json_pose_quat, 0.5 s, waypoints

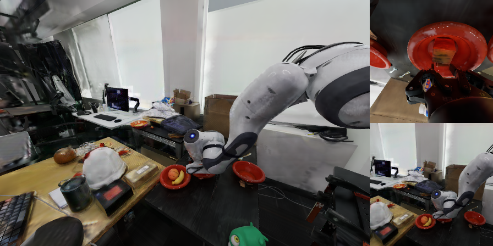R 703 45 45, 18 -49 -85, 78 60 -17, 54. Camera 324 527 565, 70 -62 -36, -66 -75 1
{"arm": {"position": [0.703, 0.045, 0.045], "rotation": [0.193, 0.405, 0.873, -0.190], "gripper": 0.054}}

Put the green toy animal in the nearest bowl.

{"arm": {"position": [0.684, 0.066, 0.096], "rotation": [0.173, 0.364, 0.895, -0.189]}}
